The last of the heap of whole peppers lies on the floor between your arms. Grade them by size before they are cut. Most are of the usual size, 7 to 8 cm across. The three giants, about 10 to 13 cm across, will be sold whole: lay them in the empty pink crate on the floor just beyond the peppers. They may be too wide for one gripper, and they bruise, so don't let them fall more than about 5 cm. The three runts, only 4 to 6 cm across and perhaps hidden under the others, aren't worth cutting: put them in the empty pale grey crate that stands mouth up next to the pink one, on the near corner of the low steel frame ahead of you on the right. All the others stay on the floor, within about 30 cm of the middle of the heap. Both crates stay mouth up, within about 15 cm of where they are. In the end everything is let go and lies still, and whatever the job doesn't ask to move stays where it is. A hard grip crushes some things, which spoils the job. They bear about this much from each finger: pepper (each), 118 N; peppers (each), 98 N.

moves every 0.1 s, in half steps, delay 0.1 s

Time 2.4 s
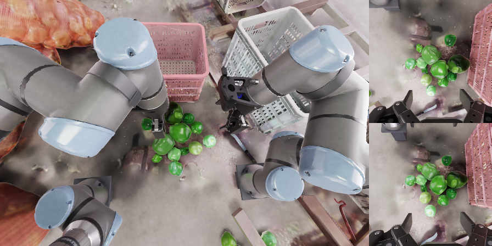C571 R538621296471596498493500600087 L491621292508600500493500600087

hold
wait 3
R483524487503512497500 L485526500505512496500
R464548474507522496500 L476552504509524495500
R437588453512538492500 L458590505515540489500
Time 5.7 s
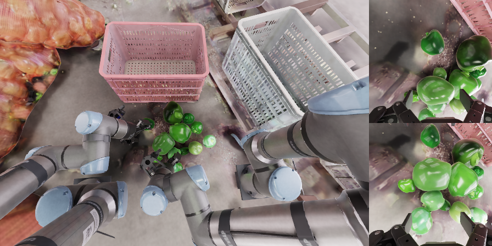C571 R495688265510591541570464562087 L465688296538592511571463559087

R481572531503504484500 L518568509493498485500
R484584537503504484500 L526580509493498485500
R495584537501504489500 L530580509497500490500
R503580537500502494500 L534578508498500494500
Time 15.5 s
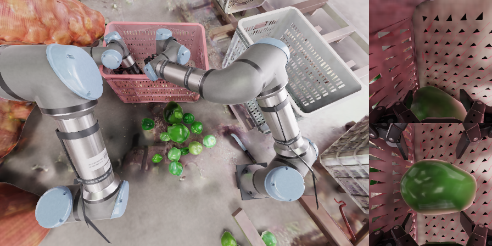C571 R480712378491594467498533594087 L454712376534588468498535594088

L494502500
L494502500
L494502500
R499466498 L500466500
R499430498 L508432499
R499378498 L513378500
R500336500503498501500 L516332503503498501500
R498300501 L514298504505496503500
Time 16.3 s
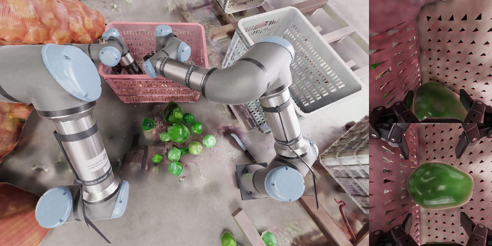C571 R480705378491594467498533594087 L454706376534588468497535594088

R500278500507496502500 L509276503508496504500
R499266498508496504500 L506262500508494504500
R501258496510494505500 L505254496510494505500
R521268468513494506488 L515266468513492506486
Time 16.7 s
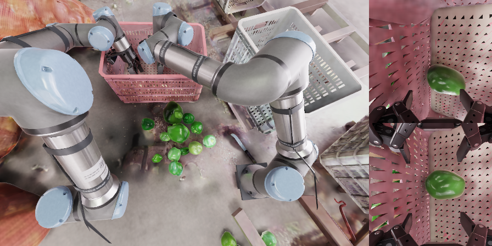C571 R480680378491595469497531595087 L455681377533589470495533594088

R540280443514492506488 L527278439515492508486
R574334398517492507488 L547330390518490509486
R602388360517490507490 L564382351518490511490
R621450335517490507494 L573446321518490509493
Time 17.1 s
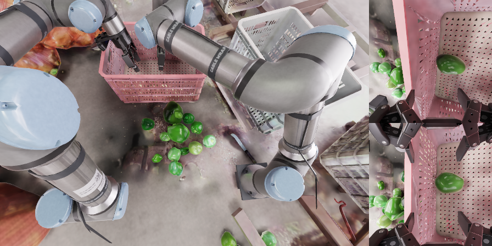C571 R484654372489596474493525597078 L458655370531592477491527596077

R631498319517492507500 L577494307518490509500
R635538314515492508500 L575532302518490509500
R637564313515492508500 L574558300518492509500
R636584316515492508500 L570578301518492509500
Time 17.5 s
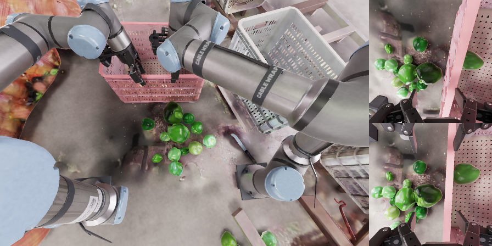C571 R499650352487597481489518598075 L467651348528595485486520597073

R635596318515492508500 L569592303518492509500
R630610324515492508500 L567606310518490509500
R626620329517492507500 L565616315518490509500
R612630346517492507500 L558626334520488508500
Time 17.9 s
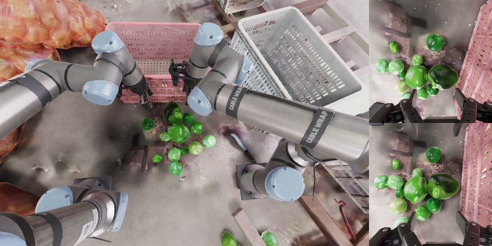C571 R515661330484598486485511598075 L476662325525597493482512598073

R603638362517492507500 L555632350520488508500
R581634392517492507500 L542628383520490508500
R564626417517492507500 L534622409518490509500
R543598444513494506500 L522596438513492506500
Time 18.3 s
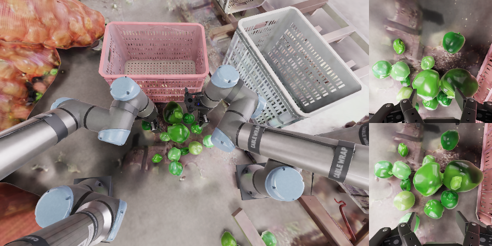C571 R527677313482598493481504598075 L483677307521598501477504597073

R528572464509496503500 L514572460510494505500
R517546480505496503500 L507544477505496503500
R509528489 L504526486
R504516494 L502512493
